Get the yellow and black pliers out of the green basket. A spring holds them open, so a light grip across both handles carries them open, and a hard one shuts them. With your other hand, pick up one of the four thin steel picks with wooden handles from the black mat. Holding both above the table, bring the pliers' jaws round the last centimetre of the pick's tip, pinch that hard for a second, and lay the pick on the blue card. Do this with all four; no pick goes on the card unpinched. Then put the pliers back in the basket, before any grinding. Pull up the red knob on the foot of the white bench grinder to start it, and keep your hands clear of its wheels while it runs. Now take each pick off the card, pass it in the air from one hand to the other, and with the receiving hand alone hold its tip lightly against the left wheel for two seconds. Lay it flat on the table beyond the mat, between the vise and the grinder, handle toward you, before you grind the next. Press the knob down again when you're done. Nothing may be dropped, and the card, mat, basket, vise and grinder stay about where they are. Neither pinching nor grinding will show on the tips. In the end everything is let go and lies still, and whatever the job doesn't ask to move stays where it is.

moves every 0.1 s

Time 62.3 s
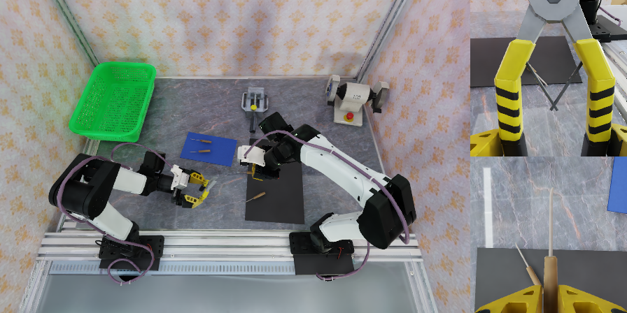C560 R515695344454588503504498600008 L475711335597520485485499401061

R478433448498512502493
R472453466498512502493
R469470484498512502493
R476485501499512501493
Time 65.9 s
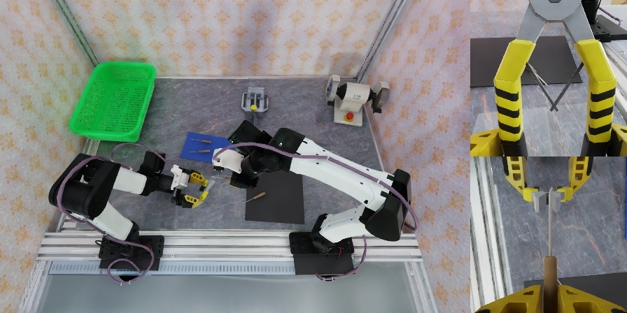C560 R499681332454589506516501599008 L475712335597520485485499401061

R502519497496499494493
R502519497496499494493
R502518497496499494493
R502516497497499495493
R502509497498499497493
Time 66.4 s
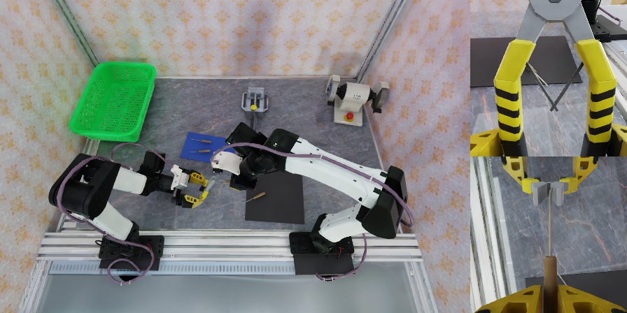C560 R499685331458591504516503599008 L475712335597520485485499401061

R502504498
hold
hold
hold
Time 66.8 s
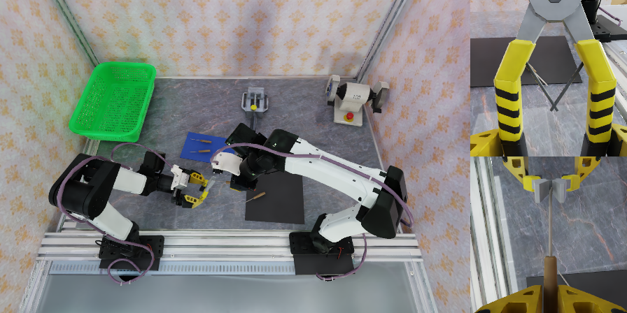C560 R499685331458591503516504599008 L475712335597520485485499401061

L500500500500500500460
L500500500500500500460
L500500500500500500460
L500499500500500499460
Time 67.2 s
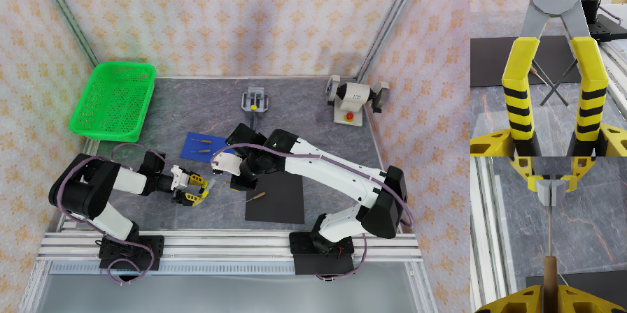C560 R499685331458591503514504599008 L475712335597520485485500401047

L500499500499500499460
hold
hold
hold
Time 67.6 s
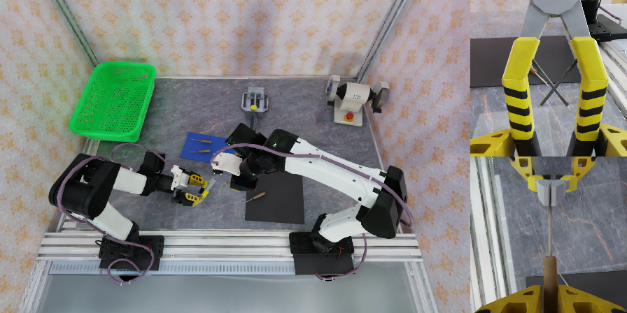C560 R499685331458591503514504599008 L475712335597520486485500401047

hold
hold
hold
hold
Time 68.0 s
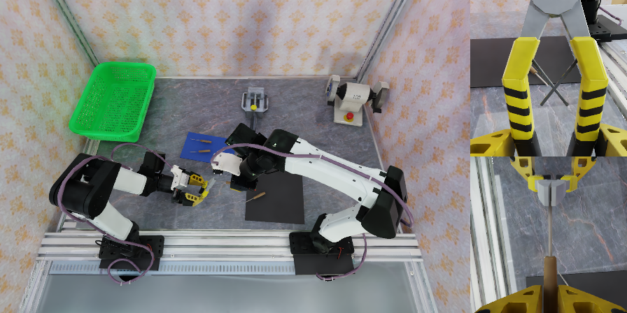C560 R499685331458591503514504599008 L475712335597520485485500401047

hold
hold
hold
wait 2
L500500500500500500514
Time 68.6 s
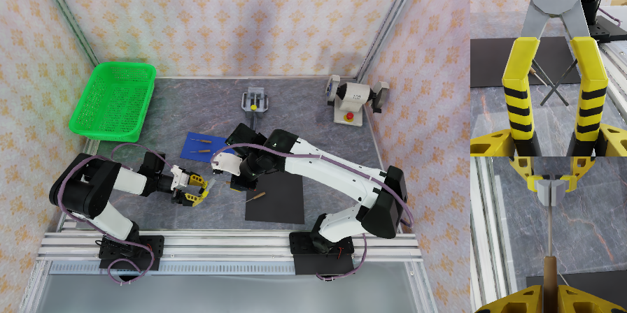C560 R499685331458591503515504599008 L475712335597520485485499401048

L500500500500500500514
L500500500500500500512
L500502501
L500503501503499502500
